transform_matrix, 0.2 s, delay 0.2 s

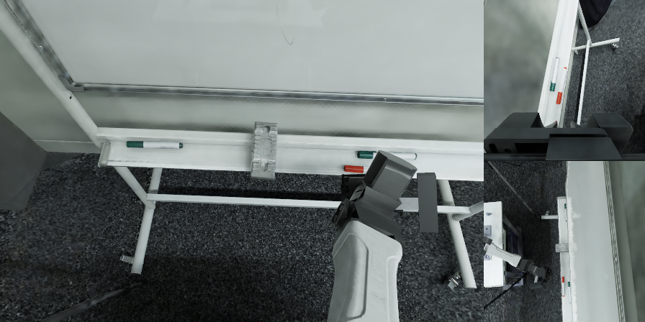R 481 -261 97, 53 -46 -71, -83 -11 -54, 27. Camera 240 -28 695, 45 -1 -89, 0 -100 1
matrix: -0.173 -0.831 0.528 0.481 -0.879 -0.112 -0.463 -0.261 0.444 -0.544 -0.712 0.097; gripper: 0.027

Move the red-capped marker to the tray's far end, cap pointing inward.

matrix: -0.414 -0.814 0.407 0.543 -0.751 0.052 -0.659 -0.345 0.515 -0.578 -0.633 0.098
